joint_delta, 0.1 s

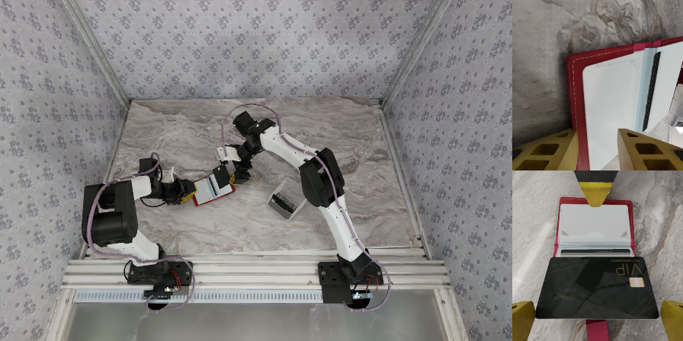R joints 39 134 116 -56 -39 -69, 333 98 86, -23 62 -75, 92 38 4, 85. L joints 7 92 36 -20 44 -20, 277 229 20, 28 -65 -71, 27 -65 71, 24. Camera -167 -1 955, 50 0 -87, 0 -100 0

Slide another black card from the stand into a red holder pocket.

R511533485547477523497 L499506493511483498499
